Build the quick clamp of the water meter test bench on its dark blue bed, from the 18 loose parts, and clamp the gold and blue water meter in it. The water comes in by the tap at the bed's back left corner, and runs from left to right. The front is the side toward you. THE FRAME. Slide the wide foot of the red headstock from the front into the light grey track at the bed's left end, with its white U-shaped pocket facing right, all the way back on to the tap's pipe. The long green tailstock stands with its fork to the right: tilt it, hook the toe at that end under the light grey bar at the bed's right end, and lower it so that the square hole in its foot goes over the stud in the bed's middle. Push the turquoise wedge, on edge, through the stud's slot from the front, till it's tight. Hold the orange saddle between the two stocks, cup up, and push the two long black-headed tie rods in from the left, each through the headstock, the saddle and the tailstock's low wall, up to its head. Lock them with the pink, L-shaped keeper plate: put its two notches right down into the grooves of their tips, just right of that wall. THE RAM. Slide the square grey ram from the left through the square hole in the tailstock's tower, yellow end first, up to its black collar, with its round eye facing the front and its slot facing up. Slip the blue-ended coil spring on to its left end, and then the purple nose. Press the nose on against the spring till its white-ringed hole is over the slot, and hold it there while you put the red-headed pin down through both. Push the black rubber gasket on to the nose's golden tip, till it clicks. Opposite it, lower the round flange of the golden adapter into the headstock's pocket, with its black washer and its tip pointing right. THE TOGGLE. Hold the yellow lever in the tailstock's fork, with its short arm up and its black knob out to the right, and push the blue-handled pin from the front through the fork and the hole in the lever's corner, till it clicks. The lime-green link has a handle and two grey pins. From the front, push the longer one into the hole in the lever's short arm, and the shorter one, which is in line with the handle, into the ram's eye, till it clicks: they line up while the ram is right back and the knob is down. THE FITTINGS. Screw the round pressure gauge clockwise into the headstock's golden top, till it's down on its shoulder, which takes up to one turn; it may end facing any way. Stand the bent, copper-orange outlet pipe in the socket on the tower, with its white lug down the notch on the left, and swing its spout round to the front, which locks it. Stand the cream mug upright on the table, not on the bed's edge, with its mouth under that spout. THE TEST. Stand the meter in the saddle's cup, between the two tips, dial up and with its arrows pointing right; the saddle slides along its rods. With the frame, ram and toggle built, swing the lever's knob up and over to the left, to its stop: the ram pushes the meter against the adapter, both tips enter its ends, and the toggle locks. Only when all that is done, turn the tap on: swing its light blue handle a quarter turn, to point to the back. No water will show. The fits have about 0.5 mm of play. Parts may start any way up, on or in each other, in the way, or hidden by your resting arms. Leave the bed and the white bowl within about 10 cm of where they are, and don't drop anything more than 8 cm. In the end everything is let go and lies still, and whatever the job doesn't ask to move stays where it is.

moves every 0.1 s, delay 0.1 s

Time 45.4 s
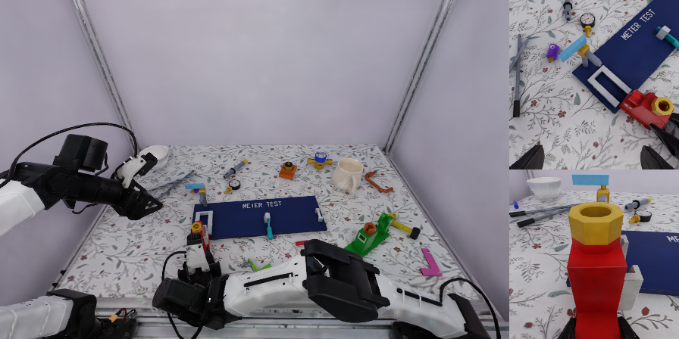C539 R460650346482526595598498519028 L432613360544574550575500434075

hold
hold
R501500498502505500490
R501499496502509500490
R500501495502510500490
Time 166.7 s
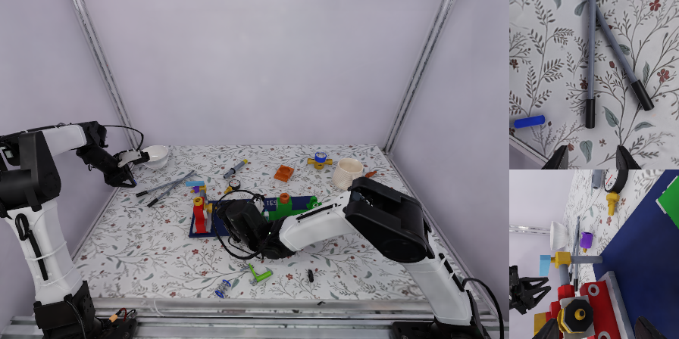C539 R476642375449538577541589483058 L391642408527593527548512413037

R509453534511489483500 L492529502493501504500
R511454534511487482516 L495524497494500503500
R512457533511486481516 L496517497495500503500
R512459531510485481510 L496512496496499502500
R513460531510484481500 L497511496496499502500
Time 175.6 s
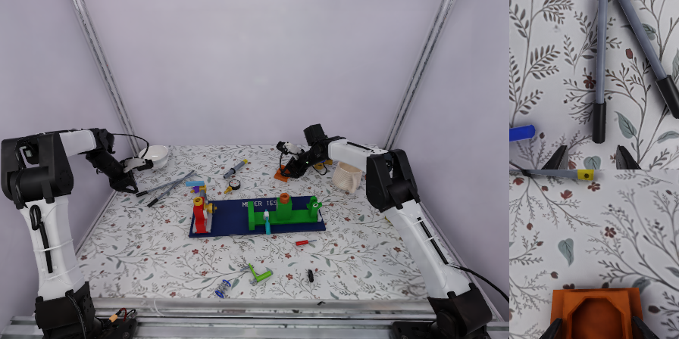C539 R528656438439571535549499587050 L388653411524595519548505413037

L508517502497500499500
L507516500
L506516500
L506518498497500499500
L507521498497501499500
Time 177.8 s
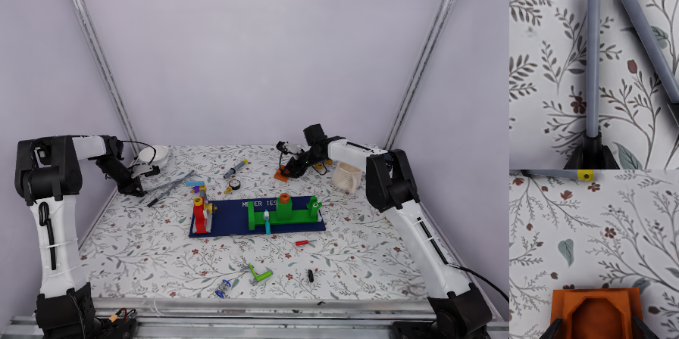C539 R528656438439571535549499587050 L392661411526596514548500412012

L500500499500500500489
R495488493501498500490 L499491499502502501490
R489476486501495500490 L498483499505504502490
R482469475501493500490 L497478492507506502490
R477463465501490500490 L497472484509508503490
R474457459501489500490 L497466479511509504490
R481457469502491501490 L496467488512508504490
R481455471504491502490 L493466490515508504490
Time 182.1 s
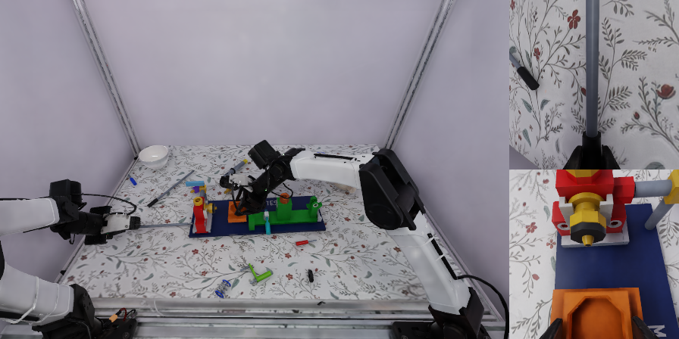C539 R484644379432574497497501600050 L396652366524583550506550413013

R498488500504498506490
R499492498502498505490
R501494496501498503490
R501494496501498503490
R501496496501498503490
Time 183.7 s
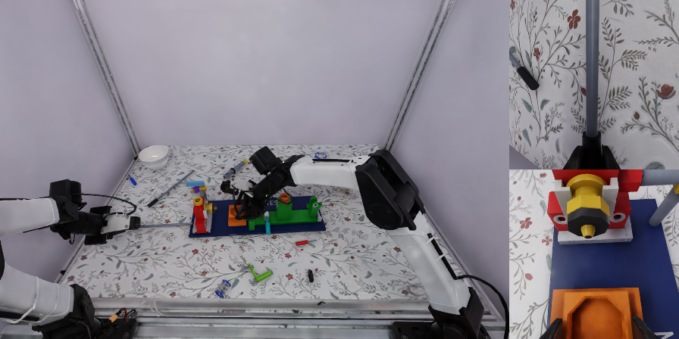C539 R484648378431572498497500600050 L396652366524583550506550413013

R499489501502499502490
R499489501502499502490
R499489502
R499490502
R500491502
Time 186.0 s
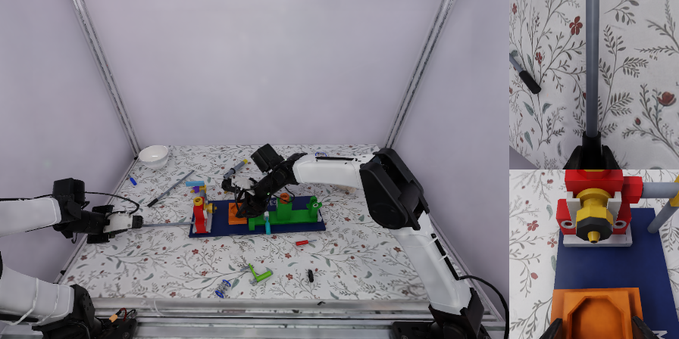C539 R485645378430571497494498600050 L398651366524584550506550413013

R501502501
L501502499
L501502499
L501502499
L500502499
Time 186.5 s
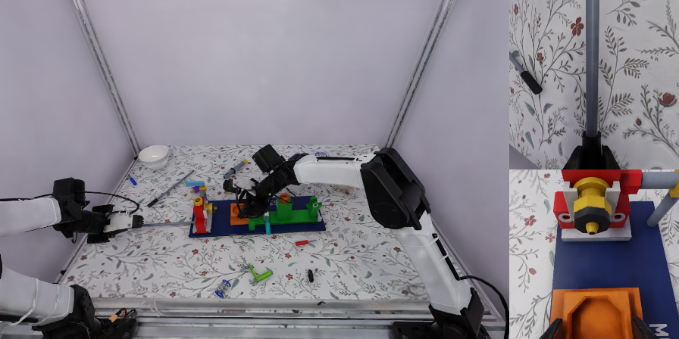C539 R486646378431572498495498600050 L398651367524583550506550414013

L500502499
L500502499
L500502499
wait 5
R499500499
R499501499
R499501498
hold
hold
R500501500500500499490
hold
R499500500
hold
hold
hold
hold
R500500500
R500501498
R500501498
R499501498
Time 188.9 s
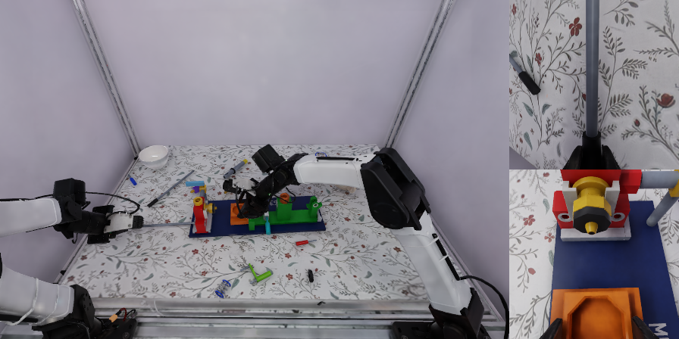C539 R486646378431572499495497600050 L398652366524584549506550413013

R500501498
R500501498
R500501498
R499501498
R500500498
R500500498
R500501498
hold
L500500499
L500501498
L500500499
L500499500500501501490
L501498501
L500497501
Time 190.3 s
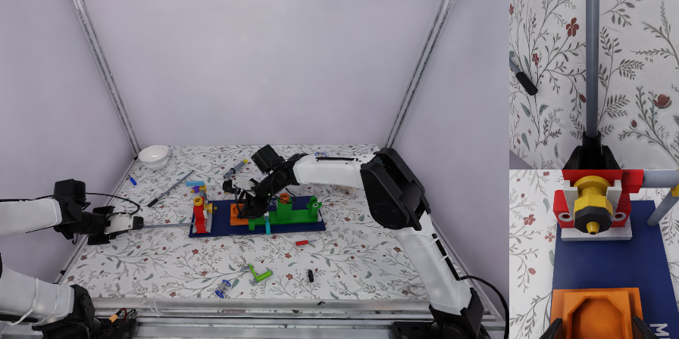C539 R486646378431573499495497600050 L398652366524584549506549413013

L499497501
L499497502
L499498502
L499497502
L500497501
L500497502
L500497502
L499497502
L499498501
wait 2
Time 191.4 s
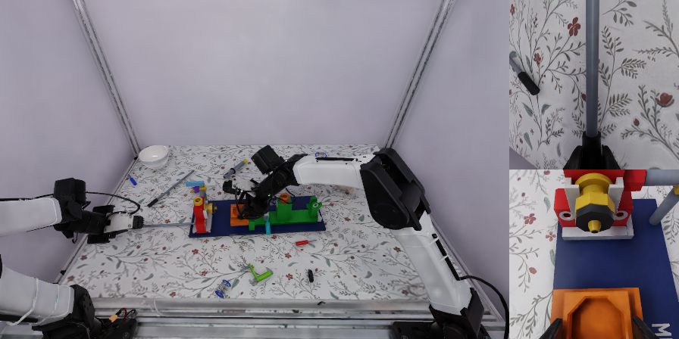C539 R486647377431573499495498600050 L398652366523584549505549413013

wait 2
L501500501
L502500501
L503499501
L503500501
L503499501
L503499501
L503499501
L504500501
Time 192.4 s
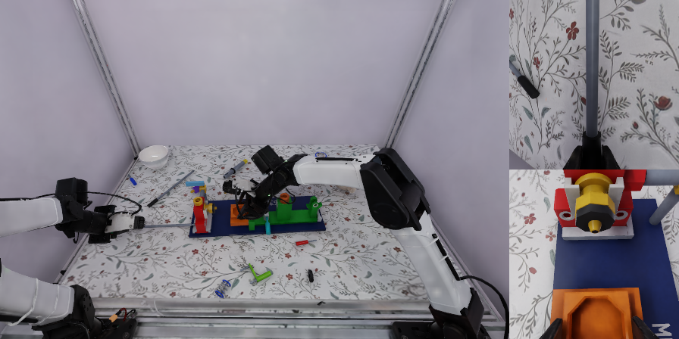C539 R486647377431573499495498600050 L399651366524584549503549413013

L504500500
L504500499
L503501499
L503501499
L502502498
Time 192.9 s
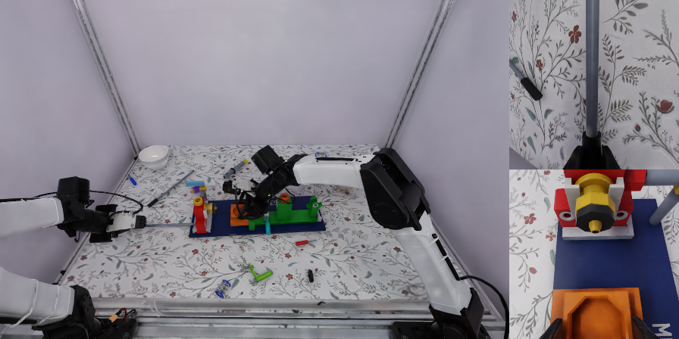C539 R486647377431573499495498600050 L400651367523584549503550413013

L502502498
L502502498
L502502498
L502502498
L501503498
L501502499
hold
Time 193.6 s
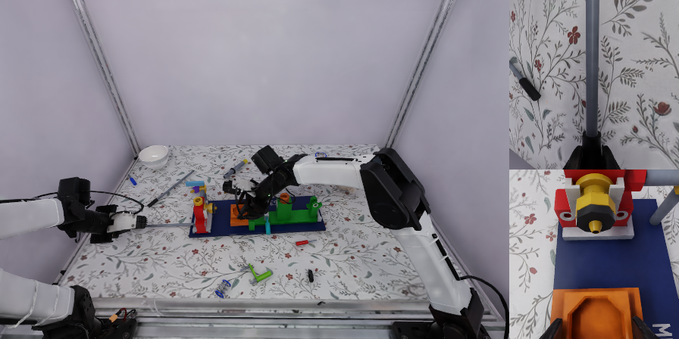C539 R486647377431573499495498600050 L400651366523584549504549413013

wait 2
L501499504500502501490
L502497506
L502497506500502502490
L503497506
L505498505
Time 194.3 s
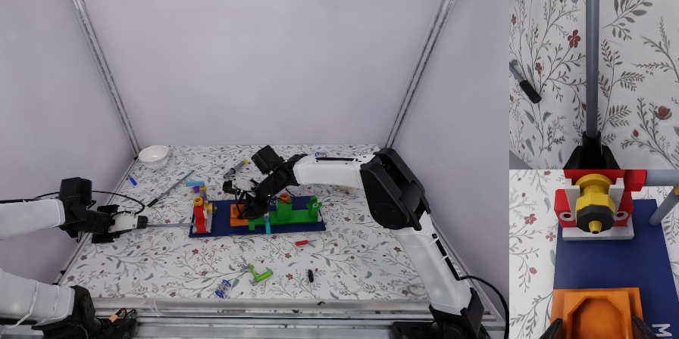C539 R486647377431573499495498600050 L401651366523584549504550413013

L505498504
L505498503499501501490
L505498502
L503498502
L501498502
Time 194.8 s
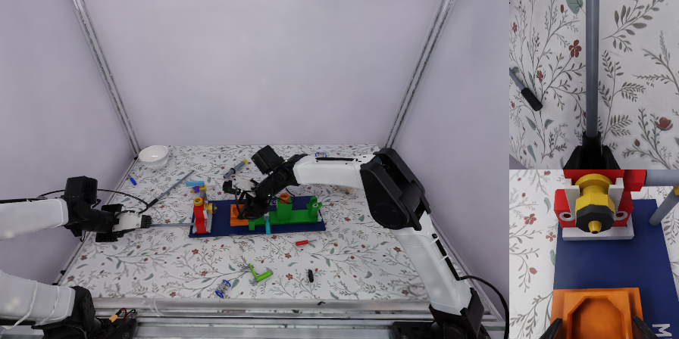C539 R486647377431573499495498600050 L404651367524584549503549413013

L499498502
L498498502
L498498502
L498498502
L498498502
L498498502
L499499502
L499499502
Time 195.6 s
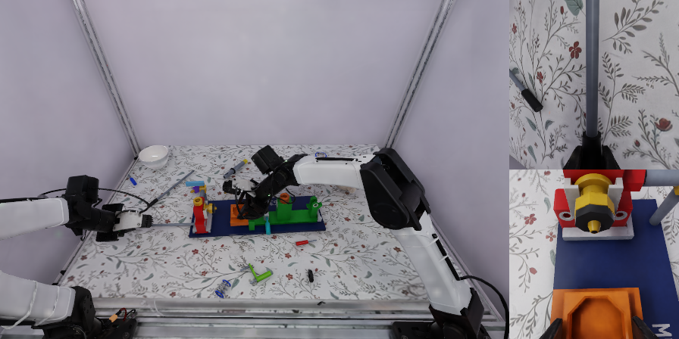C539 R486647377431573499495498600050 L404651367523585548502549413013

hold
L501500503
L503501504
L507500503
L509500502500497500490
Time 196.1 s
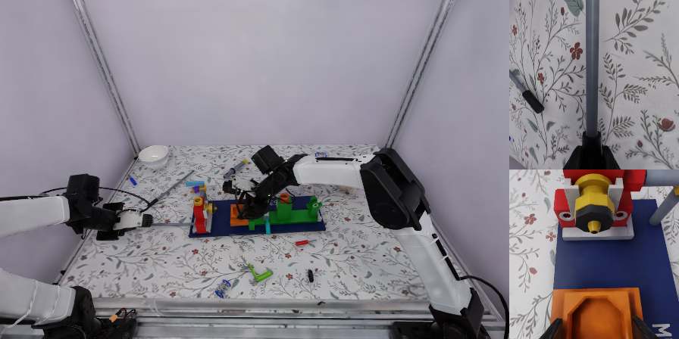C539 R486647377431573499495498600050 L404651368523585548501549413013

L513500501500497500490
L517500501
L518499501
L521498501502501496490
L523498502503503495490
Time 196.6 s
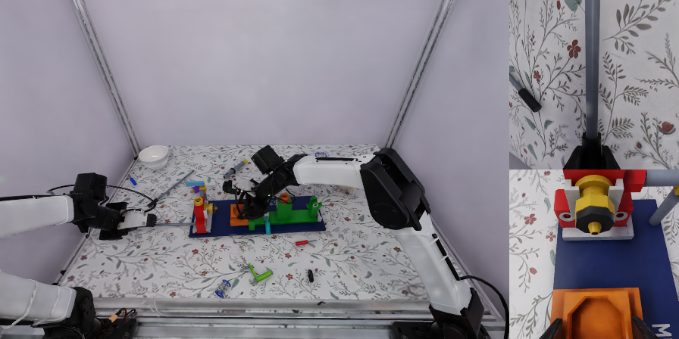C539 R486647377431573499495498600050 L405651368516587547502547412013

L526498502503504494490
L526497502503505493490
L529497501503506492490
L531497499504506491490
L531497499504507490490
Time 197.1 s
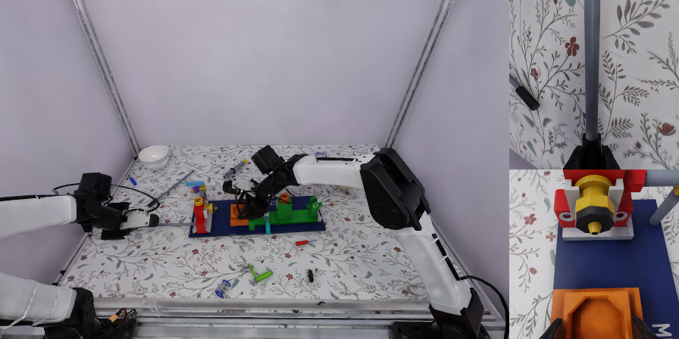C539 R486647377431573499495498600050 L405652368512588546502546411013

L531497499504507489490
L531497500503508489490
L530497500503508489490
L530497500503508489490
L529497500503508489490
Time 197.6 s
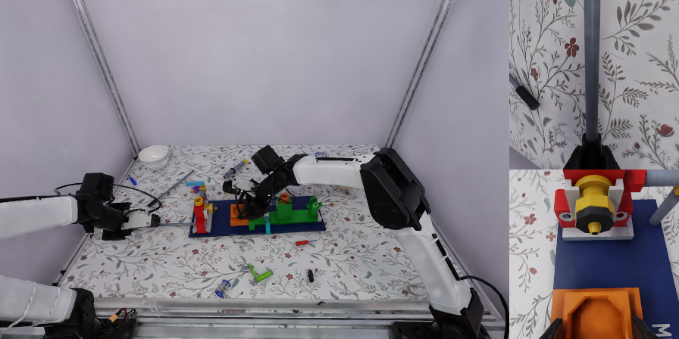C539 R486647377431573499495498600050 L405651368510588547503547412013

L529497500503508489490
L529497500503508489490
L529497500503508489490
L529497500503508489490
L528497500503508489490
L528497500504508489490
L528497500504508489490
L528497500503508489490
L528497500503508489490
L500500500500500500490
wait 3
L504499501
L507498502
L510498502
L512499501
L514499501
L516499500
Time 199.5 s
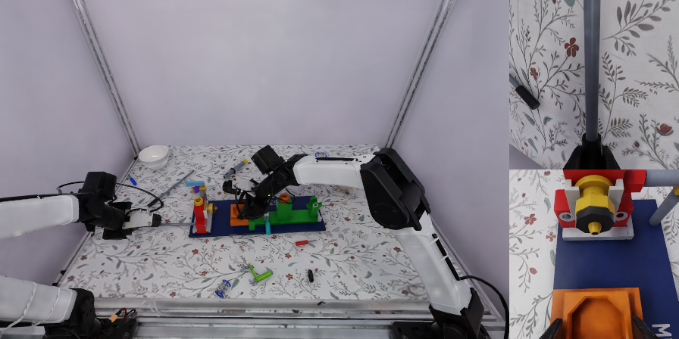C539 R486647377431573499495498600050 L406651367508589546502546411013

L518499499501502497490
L517499500502502496490
L515499500502503496490
L512499500502503496490
L509499500502502496490
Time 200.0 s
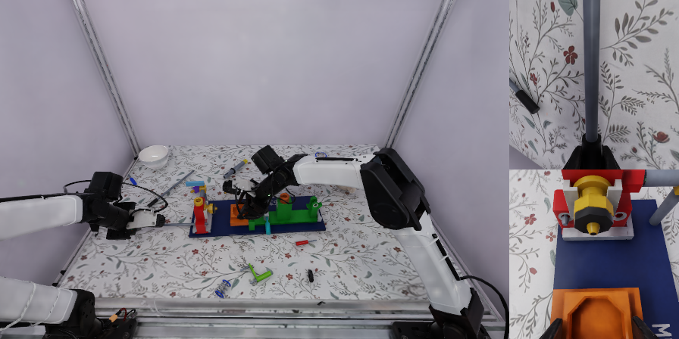C539 R486647377431573499495498600050 L408651367507589545502545411013

L509499500502502496490
L509499500501502496490
L509499500501502496490
L509499500501502496490
L508499500501502496490
L508499500501502496490
L507498500501502496490
L507498500501502497490
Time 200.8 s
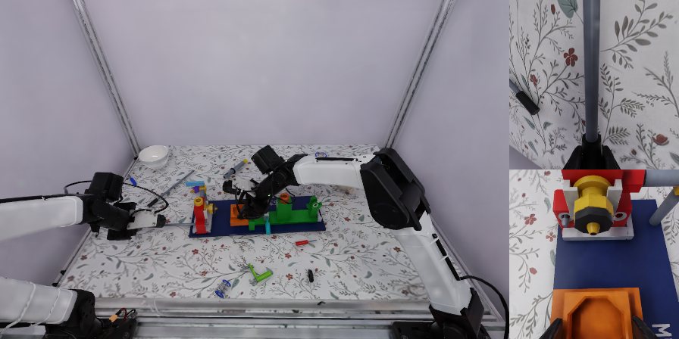C539 R486647377431573499495498600050 L408651367507589546503546411013

L506498500501502497490
L506498500500502497490
L506498500500502497490
L506498500500502497490
L505498500500502497490
L505498500500502497490
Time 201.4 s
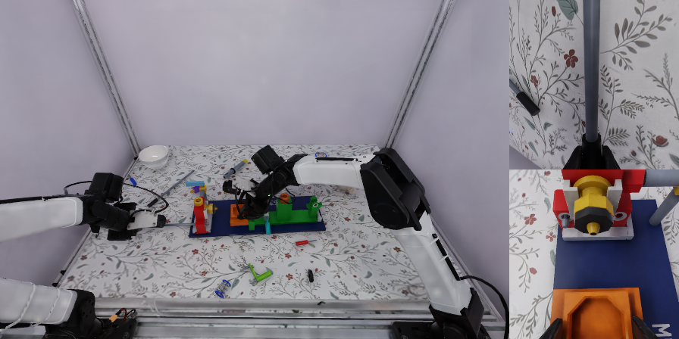C539 R486647377431573499495498600050 L409651367507588546503546411013

L504499500
L504499500
L504499500
L503499500
L503499500
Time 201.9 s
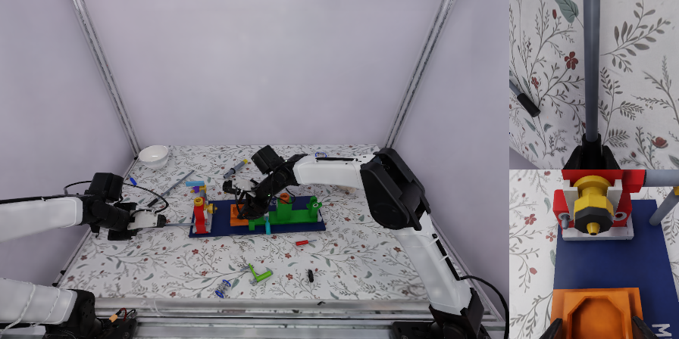C539 R486647377431573499495498600050 L409651367508588546503546411013

L503499500
L503499500
L502499501
hold
hold
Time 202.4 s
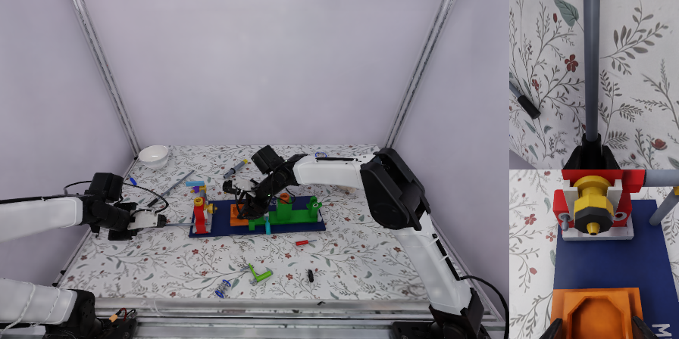C539 R486647377431573499495498600050 L410651367510588546503546411013

L503499503
L505499506
L507499506501498502490
L510498505501497502490
L513499507501498502490
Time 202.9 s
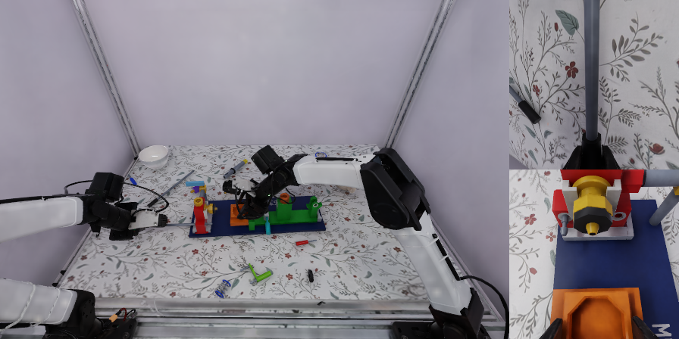C539 R486647377431573499495498600050 L412651367513588546502546411013

L512500509501498503490
L507500510501497503490
L505500509501497504490
L506500509502497504490
L506499508503497505490
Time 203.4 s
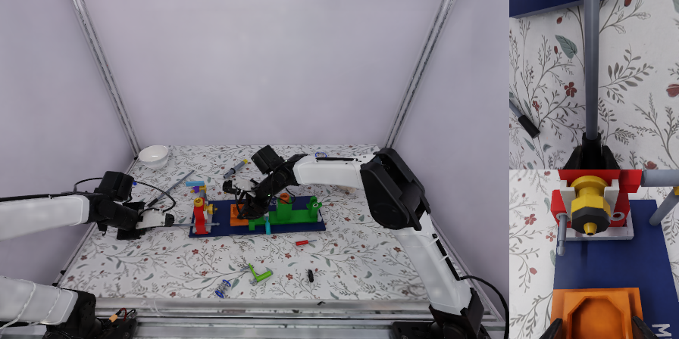C539 R486647377431573499495498600050 L417651367515589544502544410013

L504499508503497505490
L502500508503497505490
L500500507503496506490
L498500508503496506490
L495500508503496506490
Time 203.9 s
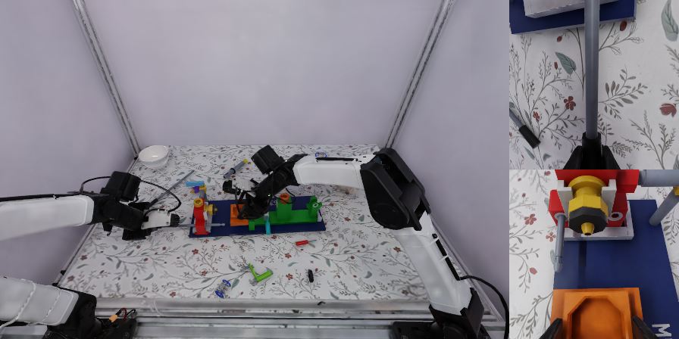C539 R486647377431573499495498600050 L422651366516588544502544410013

L491500509503496507490
L491500509503496507490
L490500509503496507490
L490500509503496507490
L490500509503496507490
L490500508503496507490
